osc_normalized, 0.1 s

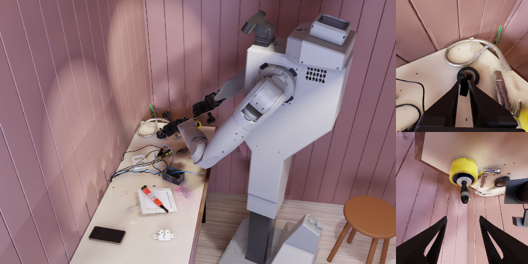R 519 -227 188, 63 -37 -68, 48 88 -3, 64. L 690 -112 62, 81 -18 -56, -23 -97 -1, 21. Base. Camera -357 1457 1335, 38 -73 -56, -89 -46 0

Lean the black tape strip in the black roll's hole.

[0.000, 0.000, 0.000, 0.000, 0.000, 0.000, -0.42, 0.003, -0.006, -0.015, -0.003, 0.004, -0.001, 0.58, 0.000, 0.000, 0.000]
